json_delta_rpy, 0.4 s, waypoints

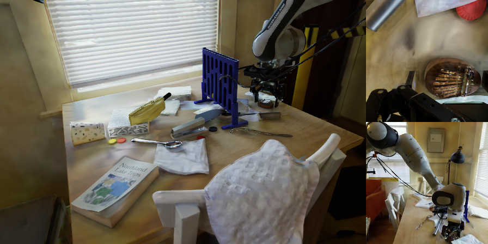R 596 -168 9, -2 -1 -100, 100 2 -2, 85. Camera 168 737 445, 64 -60 -47, -70 -71 -5

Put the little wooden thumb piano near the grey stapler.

{"arm": {"position": {"x": 3.1, "y": 0.0, "z": -1.0}, "rotation": {"roll": 0.7, "pitch": -0.9, "yaw": 1.4}}}
